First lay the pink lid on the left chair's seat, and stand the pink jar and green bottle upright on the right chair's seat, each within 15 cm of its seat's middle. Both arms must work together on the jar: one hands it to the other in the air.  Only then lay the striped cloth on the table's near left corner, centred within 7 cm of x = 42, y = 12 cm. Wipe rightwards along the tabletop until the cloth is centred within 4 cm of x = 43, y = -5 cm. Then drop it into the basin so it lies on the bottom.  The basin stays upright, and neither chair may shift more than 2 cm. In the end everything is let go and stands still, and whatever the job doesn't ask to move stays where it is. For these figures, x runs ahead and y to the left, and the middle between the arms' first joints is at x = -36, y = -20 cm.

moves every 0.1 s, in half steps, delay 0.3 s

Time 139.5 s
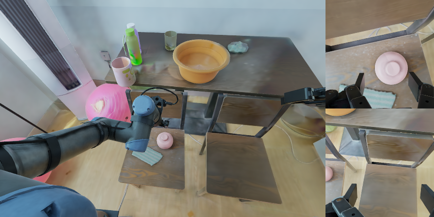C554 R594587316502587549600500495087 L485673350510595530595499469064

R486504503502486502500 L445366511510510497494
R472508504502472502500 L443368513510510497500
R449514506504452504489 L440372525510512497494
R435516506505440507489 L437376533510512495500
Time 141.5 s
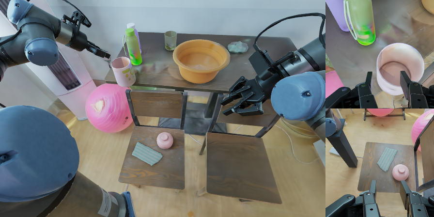C554 R546599320436577499503503600036 L427601406543577547572502431041

hold
hold
L505514508
L512526519
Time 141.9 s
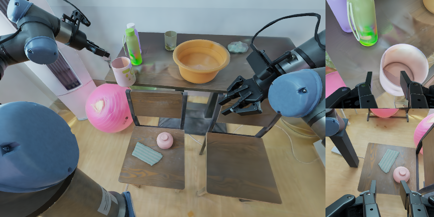C554 R545599320436576497498502600035 L426601408543577547572503430041

L523546532
L531556539
L529558535
L524550528
L517540518
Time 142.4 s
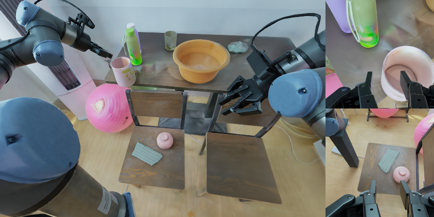C554 R545599320436576497498502600035 L428604411543577548572503430041

L515536515
L511534509
L511532509
L508522505500500500460
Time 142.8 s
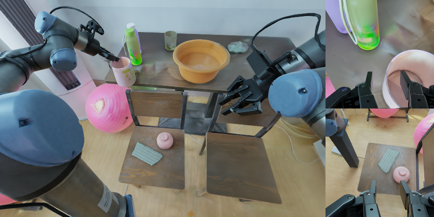C554 R545599320436576497498502600035 L433614417543577548572503430041

L504510502500500500460
L500504498500500500460
L500502498500500500476
L502502498500500500490
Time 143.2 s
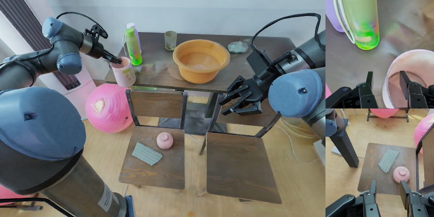C554 R545599320436576497498502600035 L434618419543577548572503430032

L500502498500500500490
L502486496498500500490
L503472492
L505446488
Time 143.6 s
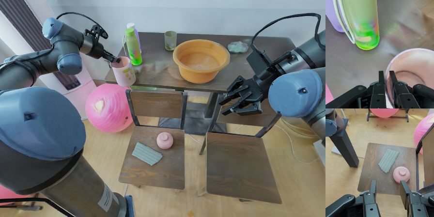C554 R545599320436576497498502600035 L434619419543577548572503430010

L507432487
L505436488
L505450492
L503474494
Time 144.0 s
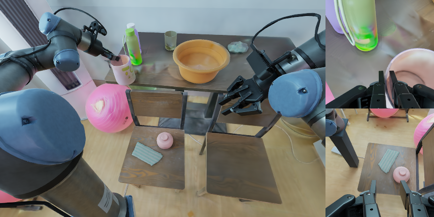C554 R545599320436576497498502600035 L435613417543577547572502430010

L502486498
L502496498
hold
hold
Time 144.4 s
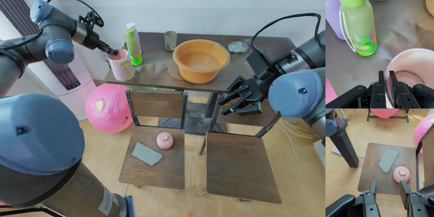C554 R545599320436576497498502600035 L435605416543577547572502430010

L520498482502504500490
L539498465500508500490
L572500438500516500490
L589502424498520498490
L604504411500522498490
L606502409500522498490
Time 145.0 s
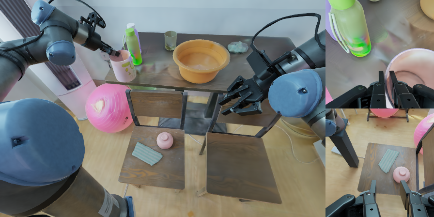C554 R545599320436576497498502600035 L438605413544577547570503429010

L609504407500524500490
L611504407498524500490
L610508409498524500490
L612508412498522498490
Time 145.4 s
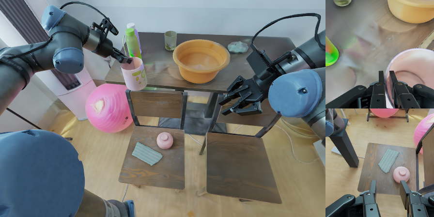C554 R545599320436576497498502600035 L458606397551577539559502419010

L612510414498524498490
L616512416498524498490
L616514418500524500490
L618516418502522500490
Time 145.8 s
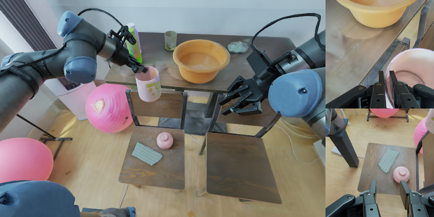C554 R545599320436576497498502600035 L478607380557577530547501412010

L617518422502522500490
L617520424502522500490
L619524428502522500490
L619526428502520500490
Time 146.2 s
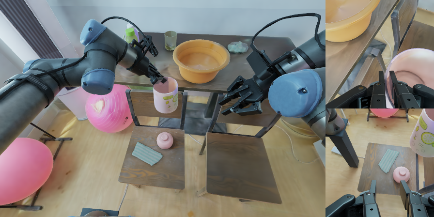C554 R545599320436576497498502600035 L499609365561577522533501406010

L616528434502520500490
L612528438502518502490
L589524452500516502490
L567518464500512500490
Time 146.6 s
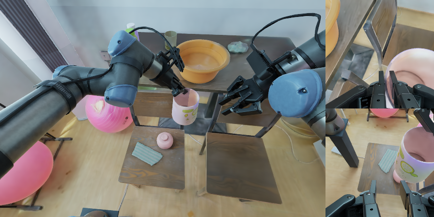C554 R545599320436576497498502600035 L521613352563576514520502402010

L531506485500506500490
L515504493
hold
hold
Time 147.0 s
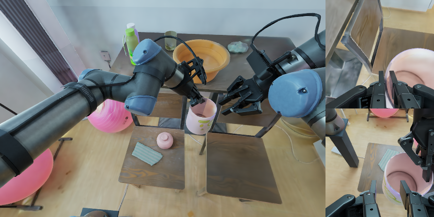C554 R545599320436576497498502600035 L535617344563577509511502401010

hold
R490514499
R480526496
R462546495
R456554494
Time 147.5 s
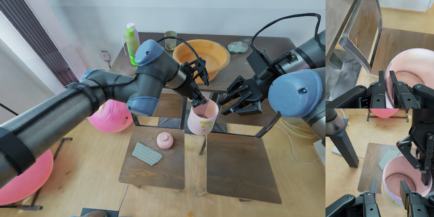C554 R545600320436576497498502600035 L537617343563577509511503401010

R458552494
R468544495
R478536498
R482534498
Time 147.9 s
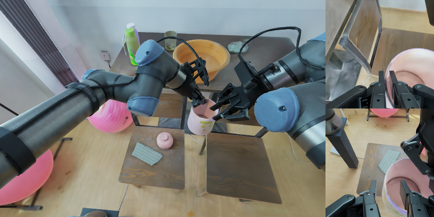C554 R538608320436576497498502600035 L537617343563577509510503401010

R486530499
R486528499
R490518501498500498464
R496510502498500498464
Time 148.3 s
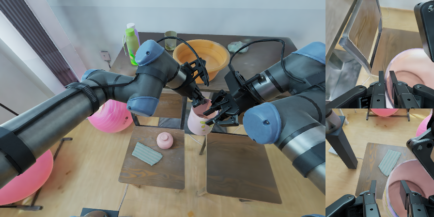C554 R534614319435576497498502600035 L537617343563577509510503401010

R498502500500500500465
R500500500500500500481
R498500500500500500491
R500500500500500500490
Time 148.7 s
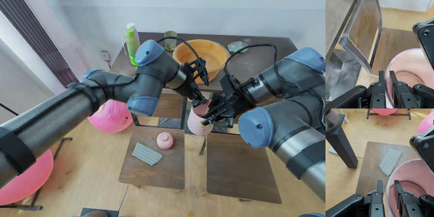C554 R533617319436577497498503600014 L537617343563577509511502401010

R498500500500500500490
hold
hold
hold
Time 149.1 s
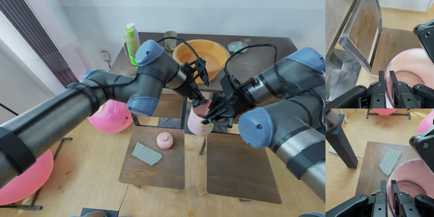C554 R533617319436577497499503600009 L537617343563577509511502401010

hold
L500498500500500500526
L500498500500500500526
L500498500500500500526
L500498500500500500516
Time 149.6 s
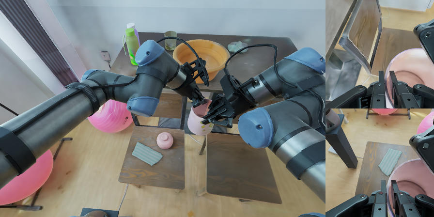C554 R533617319436577497499503600009 L537617343563577509511503401010

L488482499
L476466498
L455444510500496500500
L444436521500492500500
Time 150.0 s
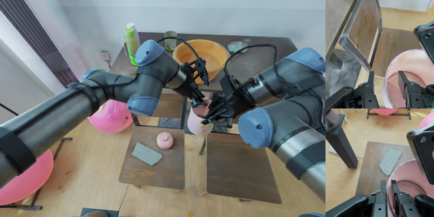C554 R533617319436577497498503600009 L537617343563577508510502401036

R523512492 L427436552500482500500
R548524482 L419440573500474502500
R585542467 L411446593498466502508
R604552459 L409444592498466502508
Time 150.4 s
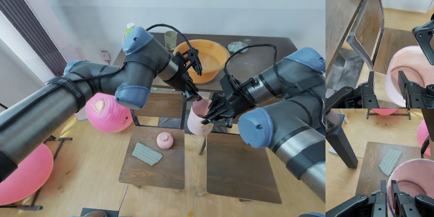C554 R533617319436577497498503600009 L529608346563577510514502401036

R619560452 L409448594498466502511
R621562450 L409450594498468504500
R623562451 L411456597496468504507
R625562451 L411458599496468502500
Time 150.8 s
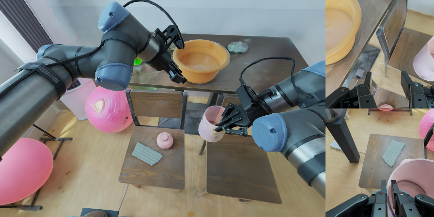C554 R545623314436577497498503600009 L515599359560577520531502405044

R623566451 L411464603496468502506
R621568450 L410470604498468502500
R615578452 L410476606498466504507
R610584456 L412480607498466502500
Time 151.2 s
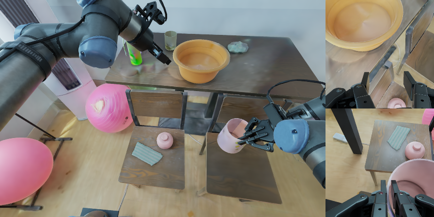C554 R567634306436577497498503600009 L499590377553579531549501413051

R600600459 L412482609498464502508
R592608462 L412486611498464502500
R571624468 L414492611496464502508
R556632475 L414494613496464502505
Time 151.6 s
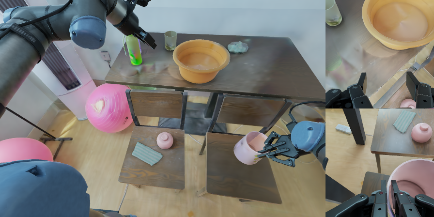C554 R591650296436577497498503600009 L481584398544580541568500427058

R538640481 L416498611496466502508
R529640485 L414500613498466502500
R519622488 L418502607498468502507
R515602491 L421502603498468502500
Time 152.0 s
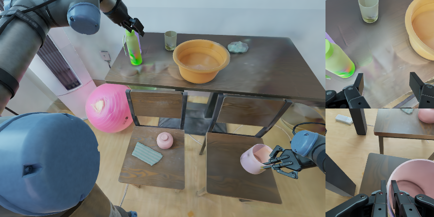C554 R604672291436577497498503600009 L466582419533581548583500444067

R508570495 L438504583498476502505
R505552494 L452504564498482502500
R502538496 L475504532498490500500
R502536496 L489502513
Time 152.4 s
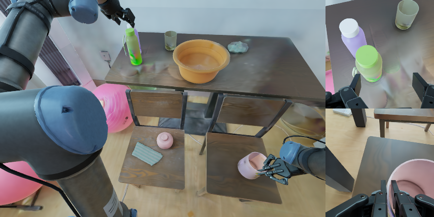C554 R608693290436577497498503600009 L451582438522582552592500462074

R500524496500500500527 L498504500
R500510496500500500527
R500502498500500500527
R500500498500500500516
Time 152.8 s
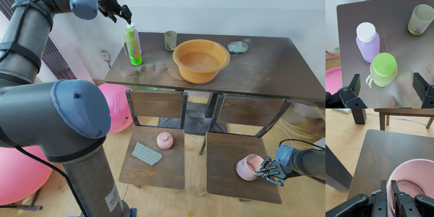C554 R608700290436577497498503600009 L447582444518583553595500468075

hold
hold
hold
R510484499 L503518510
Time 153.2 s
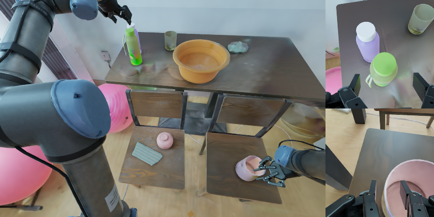C554 R608701289436577497498503600036 L447582444518583553595500468075

R522466500 L506538521
R536440501 L513560531
R540426502 L517570536
R544402502500500500517 L515560531
R544388502500500500517 L512548527
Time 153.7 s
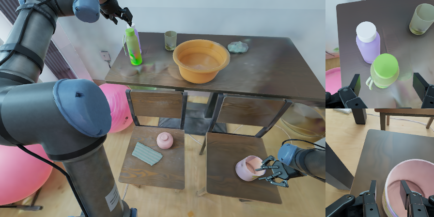C554 R610697289436577497498503600036 L447586446518583553595500468075

R546374502500500500531 L510538521
R546372502500500500518 L510536521
R544376502500500500527 L507522513500502500460
R542384502502500500515 L503512506500502502460
